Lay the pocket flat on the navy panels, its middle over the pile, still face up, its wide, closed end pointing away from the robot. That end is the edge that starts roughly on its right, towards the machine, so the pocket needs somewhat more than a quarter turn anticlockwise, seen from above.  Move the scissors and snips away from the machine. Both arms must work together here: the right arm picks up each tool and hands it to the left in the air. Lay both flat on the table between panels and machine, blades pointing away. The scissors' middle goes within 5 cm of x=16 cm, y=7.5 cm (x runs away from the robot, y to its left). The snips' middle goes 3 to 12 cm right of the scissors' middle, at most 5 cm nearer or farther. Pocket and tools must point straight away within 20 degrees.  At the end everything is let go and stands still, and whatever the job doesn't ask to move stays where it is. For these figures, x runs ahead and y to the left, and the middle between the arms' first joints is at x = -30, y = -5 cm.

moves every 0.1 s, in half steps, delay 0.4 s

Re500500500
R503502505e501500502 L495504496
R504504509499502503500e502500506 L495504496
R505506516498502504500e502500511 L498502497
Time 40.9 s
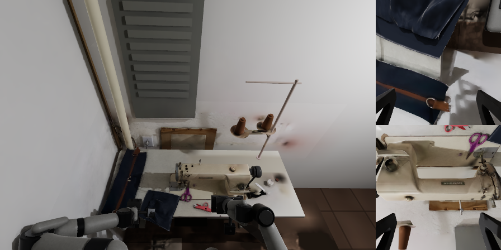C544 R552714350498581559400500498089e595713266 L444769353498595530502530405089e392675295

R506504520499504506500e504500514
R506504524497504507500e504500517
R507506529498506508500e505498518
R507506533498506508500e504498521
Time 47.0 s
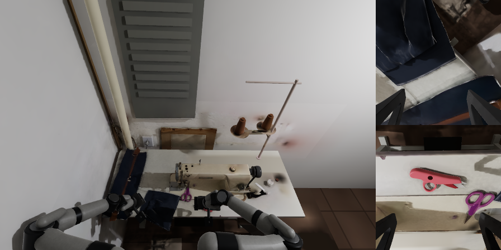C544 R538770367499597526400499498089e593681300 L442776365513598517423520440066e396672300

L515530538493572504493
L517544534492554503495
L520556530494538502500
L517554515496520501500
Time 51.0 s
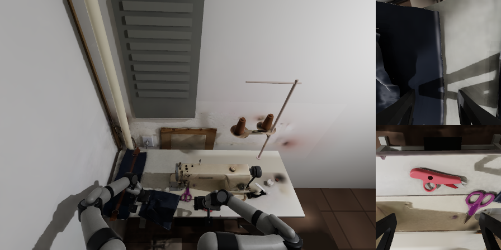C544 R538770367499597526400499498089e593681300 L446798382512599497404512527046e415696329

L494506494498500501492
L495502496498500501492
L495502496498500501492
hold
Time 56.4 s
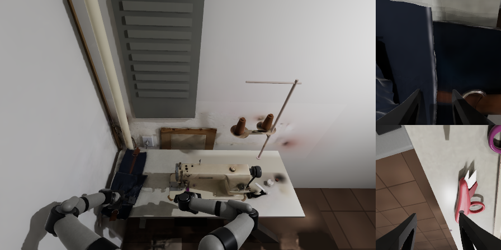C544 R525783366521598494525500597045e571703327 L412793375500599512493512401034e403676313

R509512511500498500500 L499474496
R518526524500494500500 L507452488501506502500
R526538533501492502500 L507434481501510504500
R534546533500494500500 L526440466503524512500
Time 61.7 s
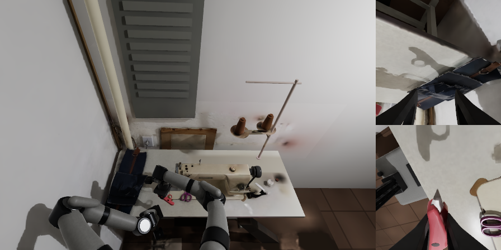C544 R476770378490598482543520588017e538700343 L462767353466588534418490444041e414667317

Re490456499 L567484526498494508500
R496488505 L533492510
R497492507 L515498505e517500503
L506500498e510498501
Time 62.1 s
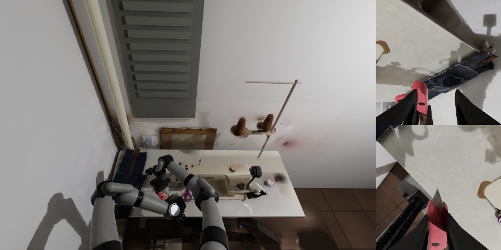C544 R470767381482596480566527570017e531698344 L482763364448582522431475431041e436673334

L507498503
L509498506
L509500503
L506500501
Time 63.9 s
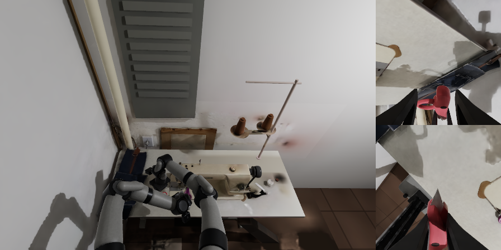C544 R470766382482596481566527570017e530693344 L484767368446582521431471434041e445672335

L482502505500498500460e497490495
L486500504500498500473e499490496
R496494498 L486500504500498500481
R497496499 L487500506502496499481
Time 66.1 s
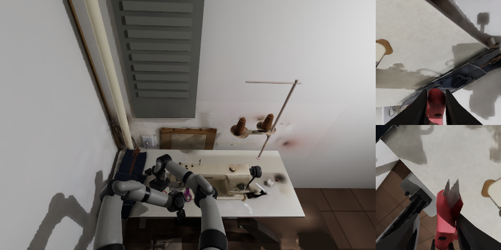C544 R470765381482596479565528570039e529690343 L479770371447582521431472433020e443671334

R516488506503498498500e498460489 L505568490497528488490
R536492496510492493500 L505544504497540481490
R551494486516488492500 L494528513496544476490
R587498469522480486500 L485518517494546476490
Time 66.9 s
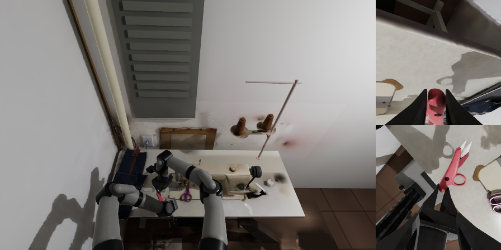C544 R477754378487598483560522577039e535675339 L477788371468590531411483458020e437677334

R612518484511452491500 L494532509500516493490e481530500
R596522497507448493500 L502534496498510497490e483536504
R581522500505446492500 L500534493
R548518512508444490516 L501518502
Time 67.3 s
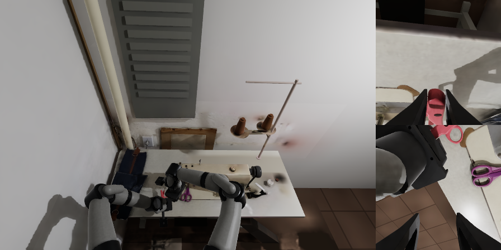C544 R498754368500600495539504592039e551664331 L476791375493593535401497487020e430675331

R522520512510444489516 L504510502
R501520516511442488523 L509504499
R490524514511440488515 L509502499
R484524513511440488522 L507500500502502499516
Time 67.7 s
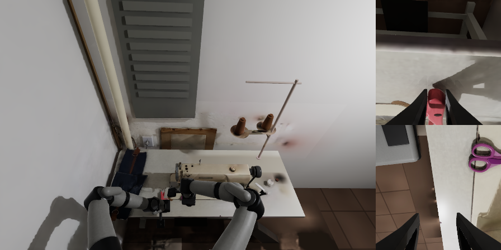C544 R516760366507600500503500600042e561659322 L474797375496594534400499493020e427680332

R485526514511442488515 L508500502502502499516e492508498
R486526519511442488516e486508512 L510500501501502497515e490510499
R486528523511442488509e488514515
R490532521511442488505 L494500494
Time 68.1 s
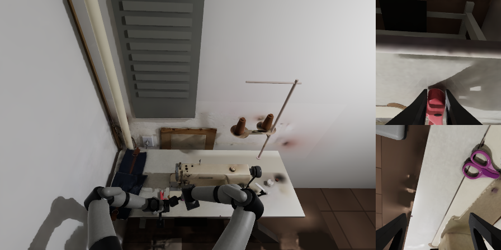C544 R518765369513598511464494593070e558656321 L473798375496594534400499492020e427681332

R492542513508442487500 L499500496
R484540520511442488500
R482538524511442488500
R483540518510442489500e498532518
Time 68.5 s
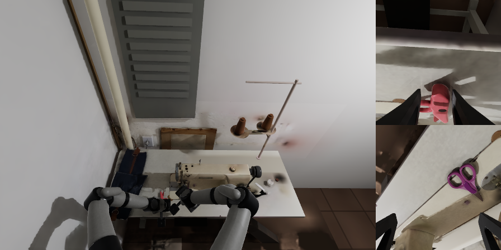C544 R515770373515596525430492571088e554657323 L475798376498593536400501493034e426682332

R485538517508446490500e508536516
R495530510505464492500
R501520509503476493500
R496510501502484499500
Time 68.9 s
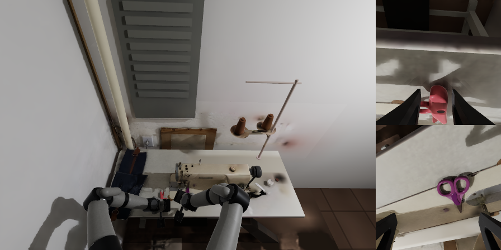C544 R513777376512592538407497537088e549660327 L475798376498594535400500493034e426682331

R496504501501492502500e513510501
Re516508499
R503504498
R499502496
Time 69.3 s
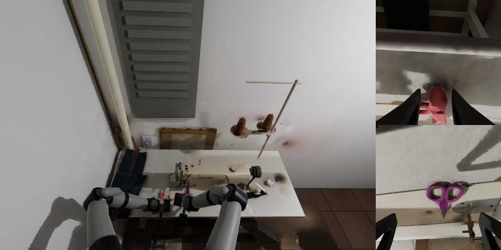C544 R512782379508590543401501516088e550664329 L475798376498594535400500493034e426682331

R499502496
hold
hold
hold
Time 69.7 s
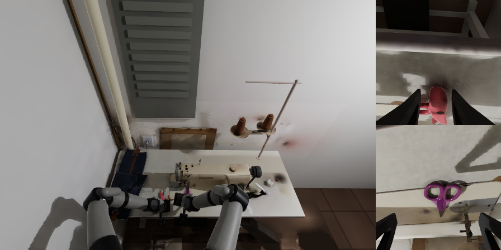C544 R512782379506590544401500514088e551665329 L475798376498594535400500493034e426682331

hold
hold
R499508506502500499500 L500488500
R499516513504500499500 L501474497
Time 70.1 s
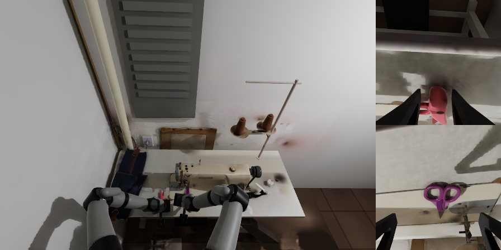C544 R512783379506590544401500513088e551665330 L475798376498594535400500493034e426682331

R500534529511502498500 L498448501496496501500
R501546545518502498500e508566523 L497426509492490498500
R499552539515500497500e513572520 L494414528481480493500
R503552529509502499500 L491418534470472491500
R508536531506504498500 L487422549465466490500
R497522528 L482428553462462489500
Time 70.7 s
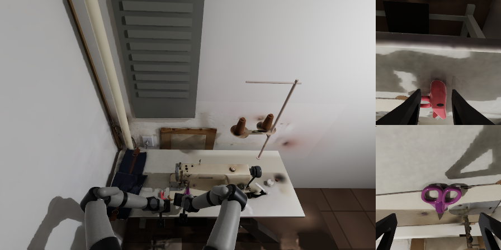C544 R511787383507588548401500513088e551670332 L475792374497595531400500492034e425678330

R492514520e508528505 L487434549461462487500
R495512518e513528501 L491440542461464487500
R506518506 L499462527470476491500
R513518501 L511476517478486493500
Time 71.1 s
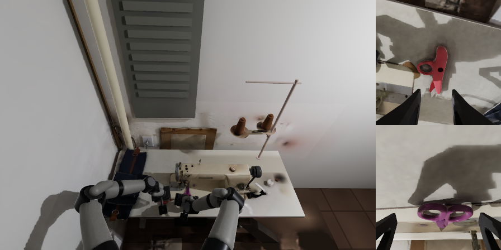C544 R513796388509585552401501514088e552681335 L474776380500600509404502474034e423672328

R508508505 L524492501490496495500
R505504504 L523500499
R505502504e509508499 L520498501
R505502504e509508499 L517498501
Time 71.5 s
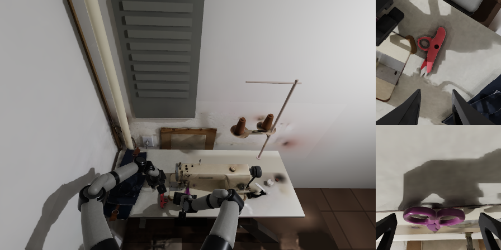C544 R510798390507584553401500514088e552685335 L469764389506599487412499452034e423673330

R506504501 L519498500
R506502501 L518498502
L517498501
L510498501
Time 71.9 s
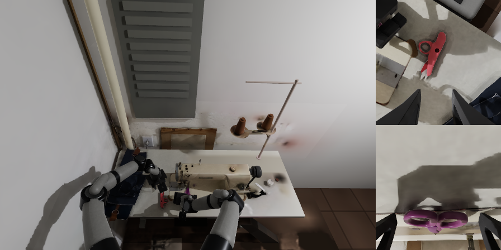C544 R511798391507584554401500513088e553686335 L470764389508598484413499451034e424674331

hold
hold
hold
hold
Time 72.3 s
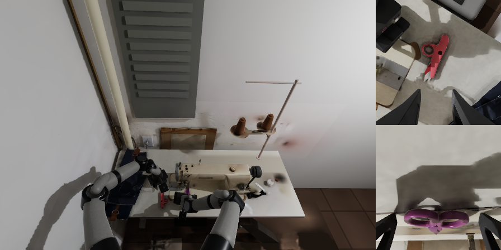C544 R511798391508584554401500514088e553687335 L472764388508598484413499451034e425674331

R501500502
R501500502500500500460
R501500502500500500460
R503500501500500500460
R502500499500500500460
R502500499500500500460
R502500499500500500460
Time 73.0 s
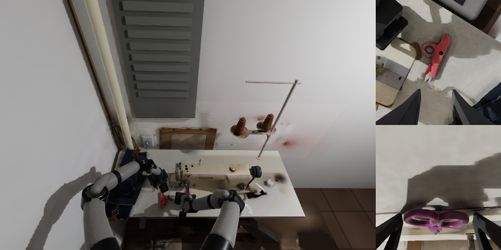C544 R511799391507584554401500514070e553687335 L472764388508598484413500451034e425674331

R500498488
R499496477
R494490451
R488484434e526492488
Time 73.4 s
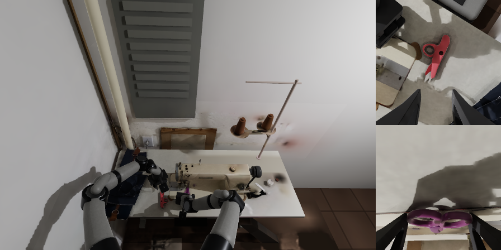C544 R511799391507584554401500514064e553686335 L472764388508598484413500451034e425674331

R473474419503490501490e529488486
R468466423506486501490
R451460415506474501490
R436446427508466502490
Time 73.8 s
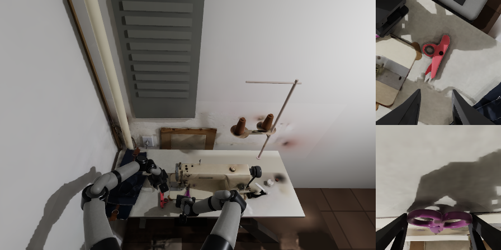C544 R511798384508585553401501514064e555685334 L472764388508598484413500451034e425674331

R419440464511458502490e503472493
R412442493511452502490e503478493
R414448537510450505490
R420456560509446503490
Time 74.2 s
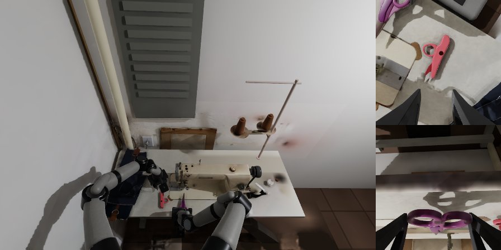C544 R504793366501584554400501500064e558682332 L472764388508598484413500451034e425674331

R433460570512458504490
R445468548509470503490e487496506
R469488515502484503490e499506503
R482494502499494503490
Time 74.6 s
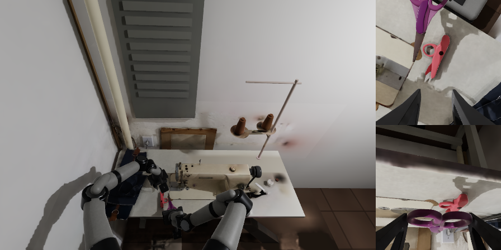C544 R489785365481582555406500467064e557677331 L472764388508598484413500451034e425674331

R496498501
R495496503
R495496503
R494496502
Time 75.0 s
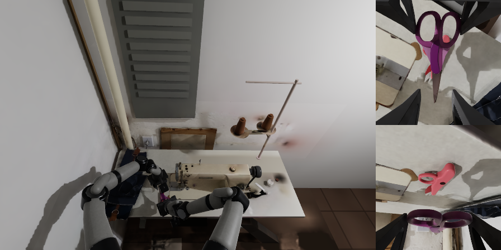C544 R481779374470578554413501451064e554675333 L472764388508598484413500451034e425674331

R494498499
R496498501
hold
L502512499
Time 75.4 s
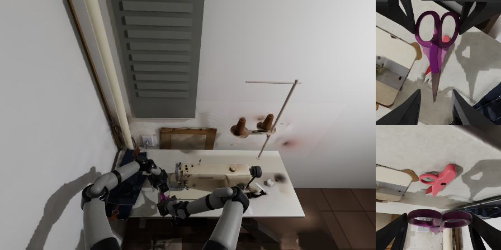C544 R481780374470579554413501451064e554675333 L472764388508598484413500451034e425675331

L502524496499502498500
L503550493497506499500
L499570491498506501500
L502568489
L504556488
L498536494
L496522498
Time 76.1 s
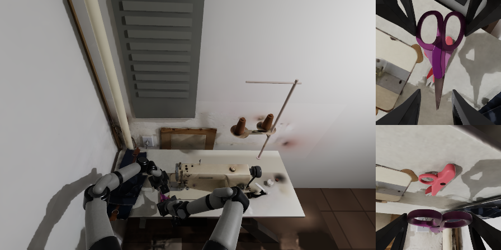C544 R481779374470579554413501451064e554675333 L473770388509598484412500452034e426677332

L494510502499502503466
L494506502501502502466
R496498498 L494504499500502500479
R498498497 L496504501500502500482
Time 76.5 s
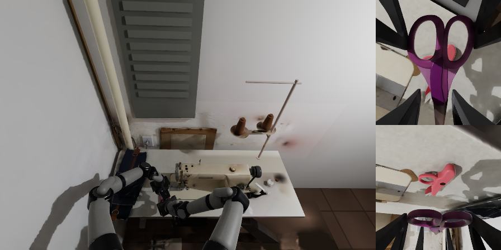C544 R481780374470578554413501451064e554675333 L475779386510598483411501454034e427683334

L494504499501502502482
L493506497499502503482
L497502502
hold
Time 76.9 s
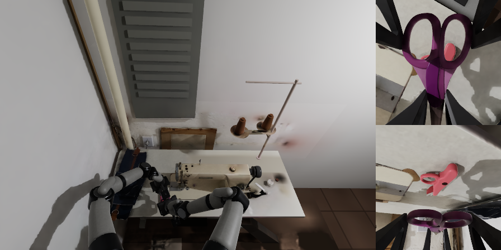C544 R481780374470578554413501451064e554675333 L474779386509598483412500453019e427683334

L496504501
L494504499
L494504499
L496502501
